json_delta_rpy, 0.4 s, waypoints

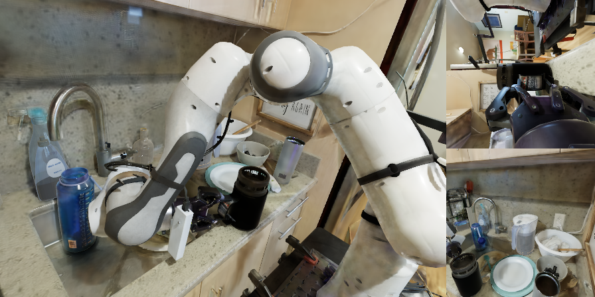R 364 60 242, -37 -92 -11, 4 10 -99, 62. Camera 30 502 687, 59 -69 -42, -71 -69 13

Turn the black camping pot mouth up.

{"arm": {"position": {"x": 0.0, "y": 0.0, "z": 50.0}, "rotation": {"roll": 7.3, "pitch": 0.1, "yaw": 1.8}, "grip": 0.24}}
